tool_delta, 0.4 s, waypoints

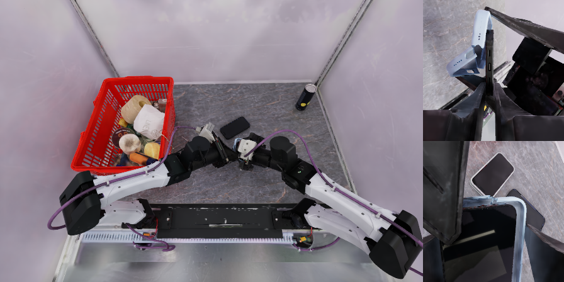R 97 678 344, -77 37 53, 34 -46 82, 78. L 74 654 306, 78 38 49, 47 -88 -8, 8. Camera 851, -2 87 49, 100 3 0

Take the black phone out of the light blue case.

R491495500501497500490 L503505500498500499492
